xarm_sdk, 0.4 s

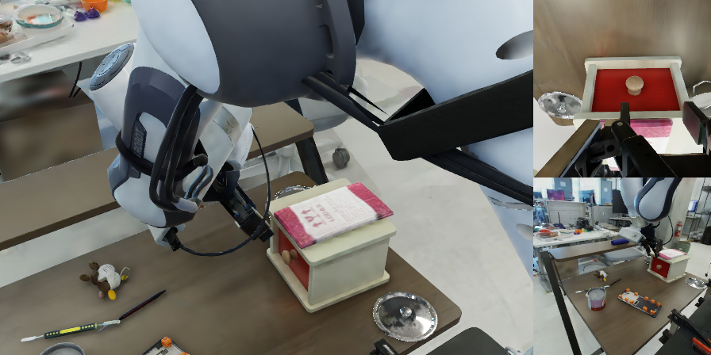R 608 -74 135, -5 -50 -87, 100 -8 -1, 54. Camera 23 259 732, 68 -41 -60, -51 -86 0
arm.set_servo_cartesian([608.0, -74.0, 135.1, -179.3, 30.1, 85.9])
arm.set_gripper_position(516)

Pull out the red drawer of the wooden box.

arm.set_servo_cartesian([592.3, -73.7, 109.1, -179.6, 29.7, 86.2])
arm.set_gripper_position(510)
